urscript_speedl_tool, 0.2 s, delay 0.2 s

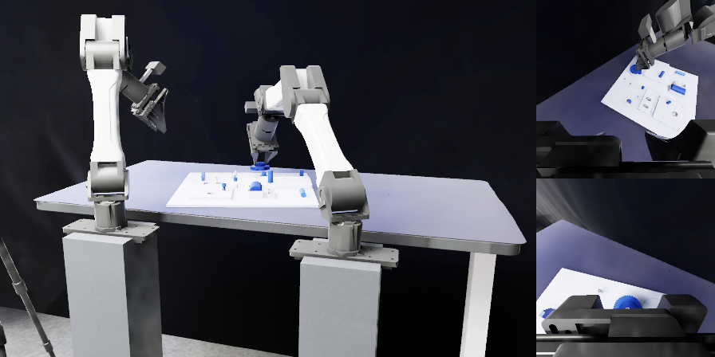R -24 286 1490, -20 65 73, 97 0 26, 29. L -317 171 1400, 67 65 36, 49 -2 -87, 74. Camera 343, 0 22 98, 100 0 0

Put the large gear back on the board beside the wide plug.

speedl(in_tool([-0.019, 0.104, 0.014, -0.13, 0.01, 0.09]), a=5) # right
rq_move(255) # right
speedl(in_tool([0.000, 0.000, 0.000, 0.00, 0.00, 0.00]), a=5) # left
rq_move(0) # left
